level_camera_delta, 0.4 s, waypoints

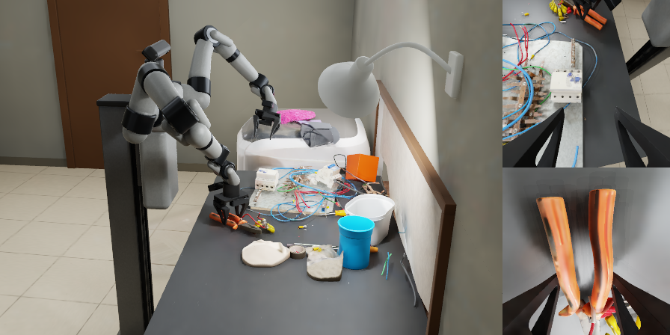R -66 793 1667, -1 100 0, 78 1 63, 57. L 46 612 2049, -25 70 -67, -97 -14 21, 59. Camera 803, 0 34 94, 100 0 0

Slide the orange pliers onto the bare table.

R496501509499500498460 L501500500500500499501
